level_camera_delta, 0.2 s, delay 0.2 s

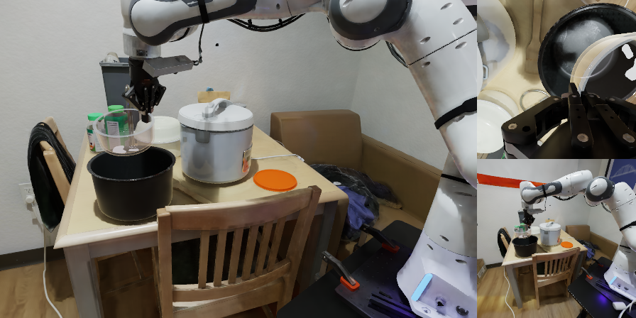R -244 239 797, -6 99 12, -56 7 -83, 5. Camera 506, 2 40 91, 100 -5 0

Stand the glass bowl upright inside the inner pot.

R494500505501501498495
